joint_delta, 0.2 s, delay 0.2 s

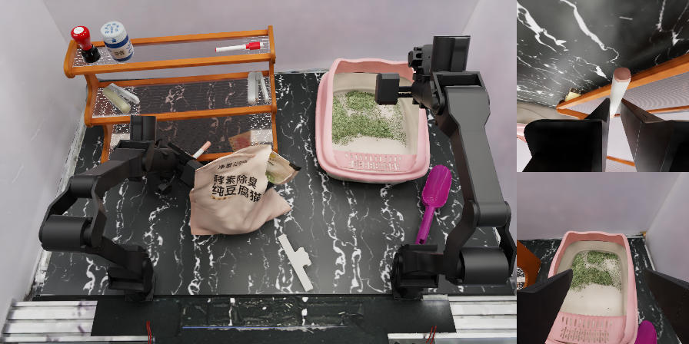R joints -1 69 74 -44 0 0, 353 -313 291, 78 -2 -62, -2 -100 0, 86. L joints -5 81 37 -10 25 -155, 323 207 65, 50 -46 -74, 63 77 -5, 8. Camera -270 -11 951, 53 4 -85, 0 -100 -4

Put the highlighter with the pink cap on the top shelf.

L499478491487498508493
